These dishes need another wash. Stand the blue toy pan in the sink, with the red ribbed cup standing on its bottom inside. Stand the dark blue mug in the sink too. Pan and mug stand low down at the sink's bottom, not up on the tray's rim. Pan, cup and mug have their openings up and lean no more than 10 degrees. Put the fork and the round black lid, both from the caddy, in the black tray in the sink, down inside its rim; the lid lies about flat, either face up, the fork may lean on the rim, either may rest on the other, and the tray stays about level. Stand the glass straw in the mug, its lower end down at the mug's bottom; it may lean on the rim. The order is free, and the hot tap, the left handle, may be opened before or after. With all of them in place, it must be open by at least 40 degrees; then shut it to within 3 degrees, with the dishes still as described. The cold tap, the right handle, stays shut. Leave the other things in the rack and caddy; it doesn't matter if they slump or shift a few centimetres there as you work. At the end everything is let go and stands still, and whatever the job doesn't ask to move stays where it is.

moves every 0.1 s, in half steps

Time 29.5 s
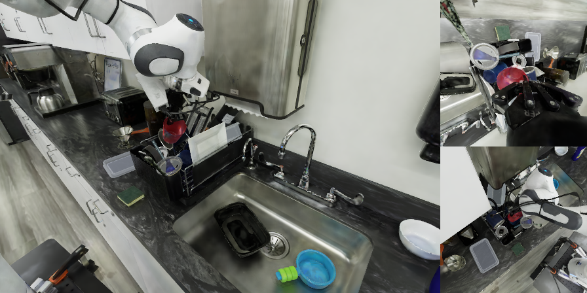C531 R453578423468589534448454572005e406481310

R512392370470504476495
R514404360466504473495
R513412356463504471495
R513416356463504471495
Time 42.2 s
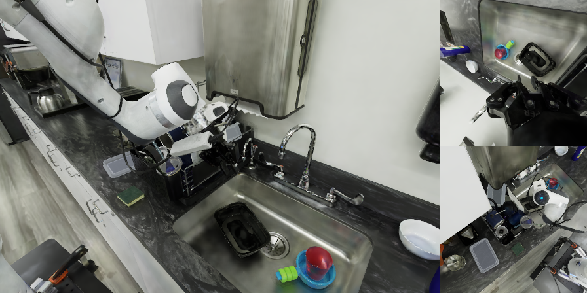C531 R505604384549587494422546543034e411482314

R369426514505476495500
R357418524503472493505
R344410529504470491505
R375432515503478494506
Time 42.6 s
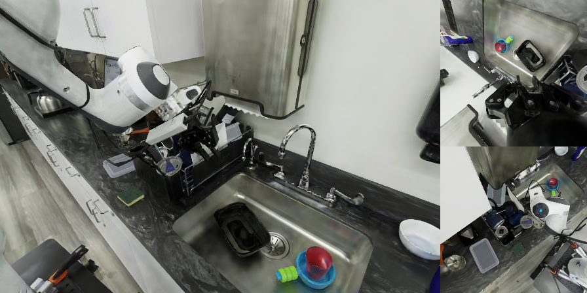C531 R490593390554584500420551533039e405479302

R377432513503476493500
R378430511501474492500
R364422519502472490500
R351414525502470488500
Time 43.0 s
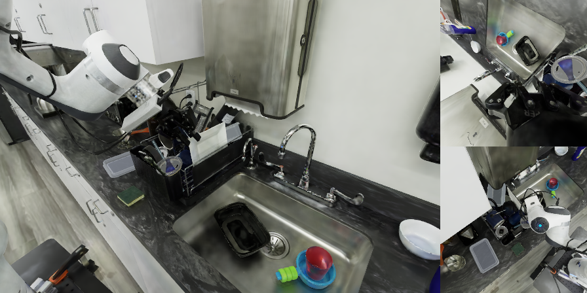C531 R475581396558581507420556524040e400478290

R348412528501466486500
R350416527501464486500
R368440530499462485505
R384464533497460483505
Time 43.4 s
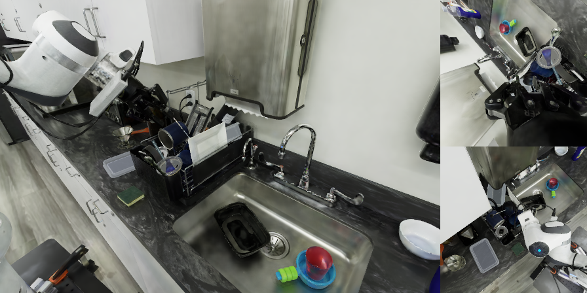C531 R457569403563576516422561515042e397479282

R409484528495462485500
R424510536495458483500
R432526548494454480500
R445532541497462485500
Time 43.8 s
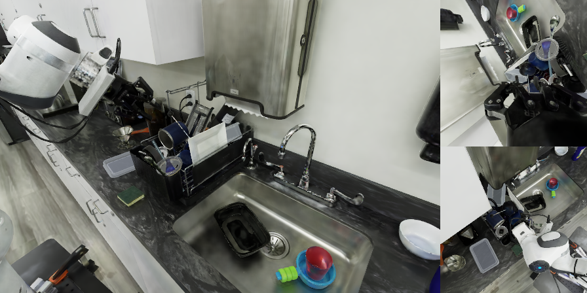C531 R446565410568568528430571498046e395479282

R450550548496462487500
R454562559497460485500
R460560549496464489500
R461570554496464489500
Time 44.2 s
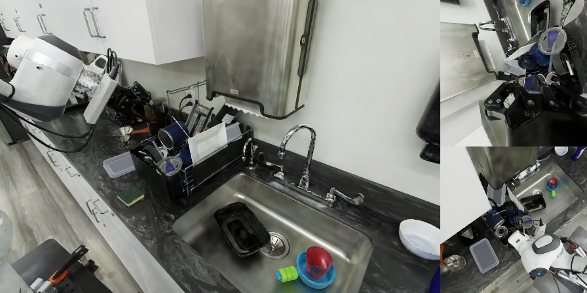C531 R443570418569561538438578486046e395478288

R462574560496460487500
R467564555498464489500
R466568559496464489500
R466568559496466491500
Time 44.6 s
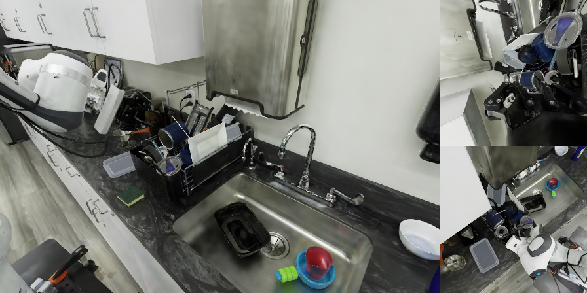C531 R441578426568555549450583477046e396478297

R464564558496466491500
R467554543494474497500
R469550537494476499500
R470544531496478499500
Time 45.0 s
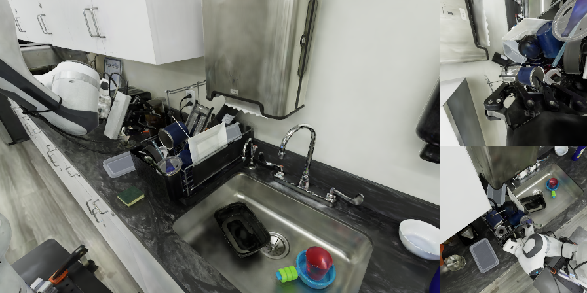C531 R439583433565551556458586470046e397479305

R468540527496480499500
R469540523496482501500
R470538519495484503500
R473536515495484503500
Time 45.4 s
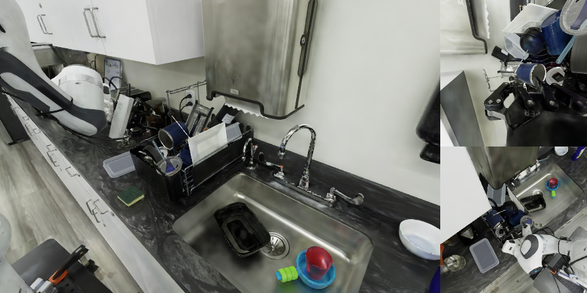C531 R438585436564549560463587468046e397480309

R473536513495484503500
R471536511495486503500
R472536509495486503500
R473530503495490505500
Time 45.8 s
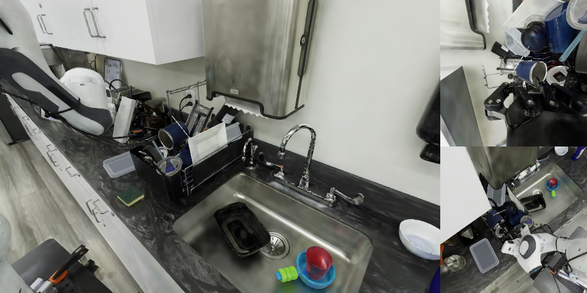C531 R438587439562547563467588467046e397480313

R476526499495492507500
R476522496495494507500
R477520494495494507500
R477522492495494507500
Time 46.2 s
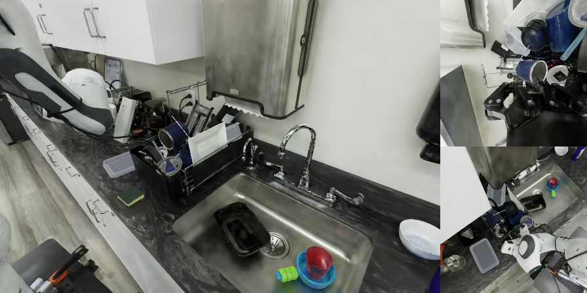C531 R437588440561547564468588466046e398481314

R477522492495494507500
R481520490495494505500
R487514491495496503500
R494508491
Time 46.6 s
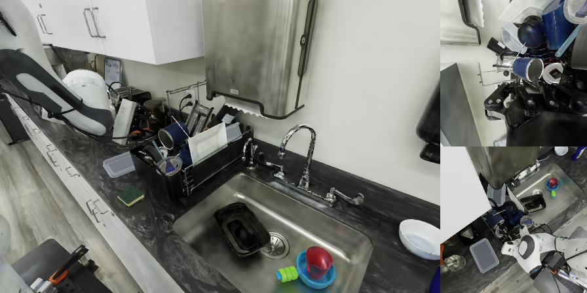C531 R435590440559550564466587464046e398481314

R498504491
R499500494
R501498494
R501496496
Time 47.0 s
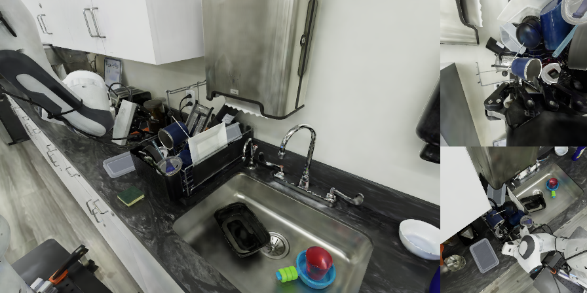C531 R434591439558550564466586463046e398481314

R500496498
R500494498
R500494498
R500494498
R500494498
R500494498
R500496498
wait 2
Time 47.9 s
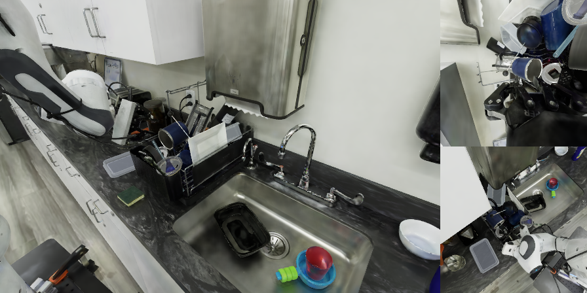C531 R434591439558550564466587463046e398481314

hold
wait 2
R523508517495492505500
R543516533490484508500
R544514535493484507500
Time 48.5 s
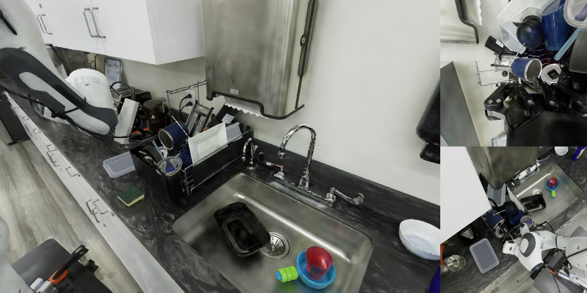C531 R436591439555552565466585460046e398481314

R548528546495490505500
R537542552495494503500
R522550555497496504500
R516552554
